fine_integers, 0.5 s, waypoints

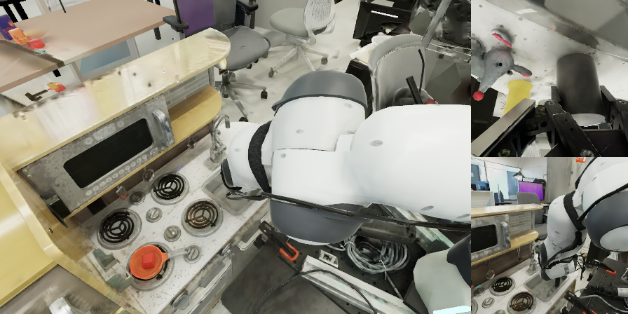R 615 -179 39, 35 -55 -75, 84 54 0, 43. Camera 204 388 755, 46 -47 -75, -71 -70 0
61498,-17866,3941,11876,21758,-4489,4309

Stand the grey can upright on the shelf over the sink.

60319,-15651,9407,10199,22454,-3930,264
